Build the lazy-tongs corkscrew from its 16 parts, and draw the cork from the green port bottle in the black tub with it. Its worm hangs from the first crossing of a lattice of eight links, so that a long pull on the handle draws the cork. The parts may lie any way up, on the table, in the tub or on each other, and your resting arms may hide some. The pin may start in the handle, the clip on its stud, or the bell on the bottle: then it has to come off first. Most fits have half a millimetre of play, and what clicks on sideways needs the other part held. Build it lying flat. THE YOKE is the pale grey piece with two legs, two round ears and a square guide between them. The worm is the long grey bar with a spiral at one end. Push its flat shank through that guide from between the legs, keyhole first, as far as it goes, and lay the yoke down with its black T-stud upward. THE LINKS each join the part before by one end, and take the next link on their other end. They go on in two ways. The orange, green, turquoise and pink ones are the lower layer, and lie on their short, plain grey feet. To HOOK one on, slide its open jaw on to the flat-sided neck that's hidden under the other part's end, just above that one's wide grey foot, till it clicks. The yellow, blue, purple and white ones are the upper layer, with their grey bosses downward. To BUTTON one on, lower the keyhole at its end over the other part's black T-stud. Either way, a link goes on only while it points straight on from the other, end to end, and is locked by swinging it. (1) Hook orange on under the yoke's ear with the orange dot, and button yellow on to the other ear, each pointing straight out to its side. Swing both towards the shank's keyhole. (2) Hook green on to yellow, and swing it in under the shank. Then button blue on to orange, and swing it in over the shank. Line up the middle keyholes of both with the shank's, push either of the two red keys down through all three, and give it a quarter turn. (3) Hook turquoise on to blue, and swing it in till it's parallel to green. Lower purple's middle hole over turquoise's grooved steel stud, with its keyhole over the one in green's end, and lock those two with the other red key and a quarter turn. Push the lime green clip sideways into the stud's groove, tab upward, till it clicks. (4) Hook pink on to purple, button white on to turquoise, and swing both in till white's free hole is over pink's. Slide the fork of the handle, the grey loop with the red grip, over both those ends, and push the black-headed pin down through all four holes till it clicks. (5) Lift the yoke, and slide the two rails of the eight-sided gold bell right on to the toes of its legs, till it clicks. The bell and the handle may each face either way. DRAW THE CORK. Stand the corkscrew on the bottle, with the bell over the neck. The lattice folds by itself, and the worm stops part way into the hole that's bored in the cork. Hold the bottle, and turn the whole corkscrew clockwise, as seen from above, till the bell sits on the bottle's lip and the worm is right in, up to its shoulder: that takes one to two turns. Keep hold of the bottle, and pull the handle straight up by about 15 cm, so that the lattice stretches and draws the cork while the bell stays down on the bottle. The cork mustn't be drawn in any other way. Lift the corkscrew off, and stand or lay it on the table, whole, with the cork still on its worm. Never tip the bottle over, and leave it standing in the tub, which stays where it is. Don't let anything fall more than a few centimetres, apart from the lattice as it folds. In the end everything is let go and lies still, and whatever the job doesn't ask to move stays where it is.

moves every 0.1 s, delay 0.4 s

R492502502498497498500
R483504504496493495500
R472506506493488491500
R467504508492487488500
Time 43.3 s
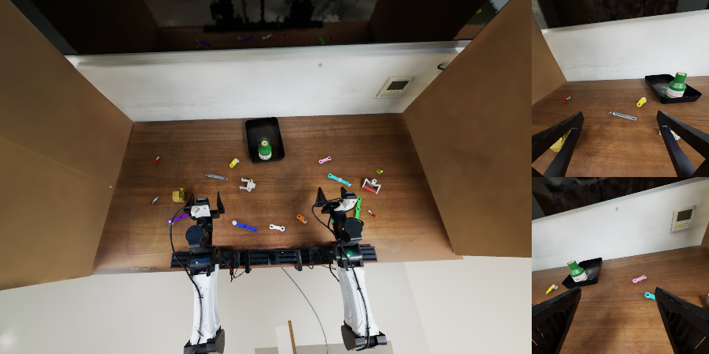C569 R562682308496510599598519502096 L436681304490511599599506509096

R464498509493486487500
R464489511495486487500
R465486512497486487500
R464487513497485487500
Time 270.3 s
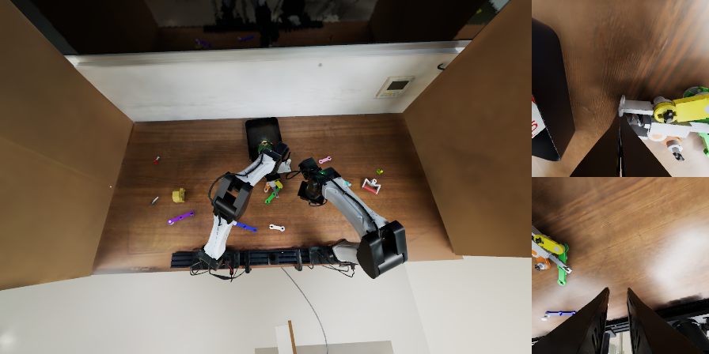C569 R541703303500600501592501460023 L501724341496599516529516406000

L498493502
L497486503500498500500
L496472505
L497458510502497499500
L501450515505498497500
L503449515506498496500
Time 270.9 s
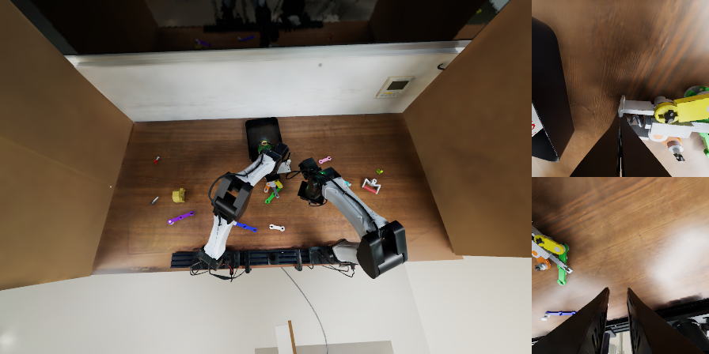C569 R541703303500600501592501460023 L501724340495599515528516405000

L496464499504503494500
L489480484501507492500
L481493469498511491500
L479500463495513490500
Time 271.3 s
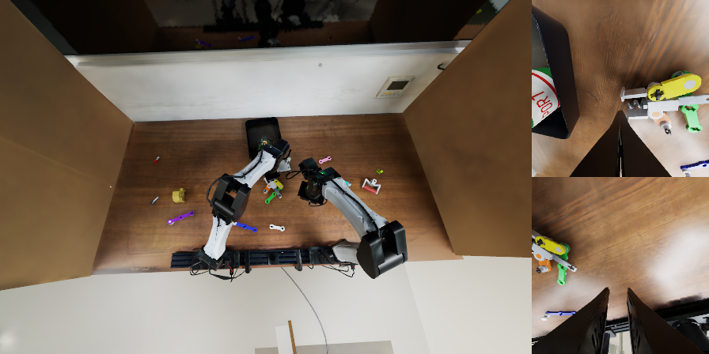C569 R541703303500600501592501460023 L500715339493599513529514405000

L480503462494515490500
L483502462495516489500
L484502462495517488500
L485501461495517488500
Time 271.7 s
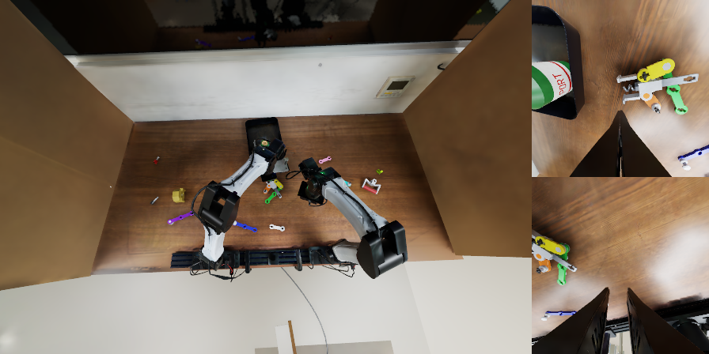C569 R541703303500600501592501460023 L496708334501599516526516405000

L486501461496517488500
L486502461496517487500
L486502461496517487500
L486502462496517487533
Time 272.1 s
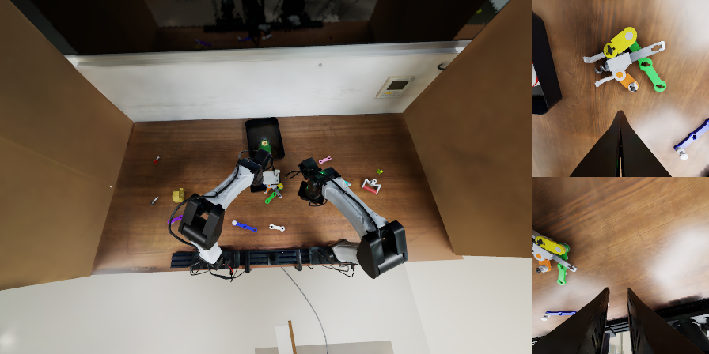C569 R541703303500600501592501460023 L489709321512599511515509402000

L488501461496518487533
L488501462496518486520
L488501460496518486500
L487502458496518486500
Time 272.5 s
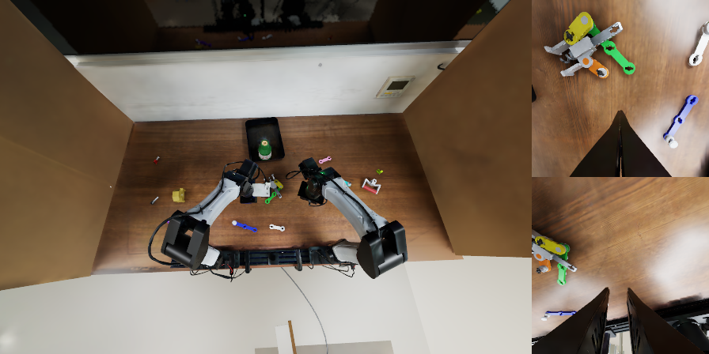C569 R541703303500600501592501460023 L482710307523597505502505400006

L488501458496518486500
L494500473498514489500
L498502477499513489500
L499504477498512489500
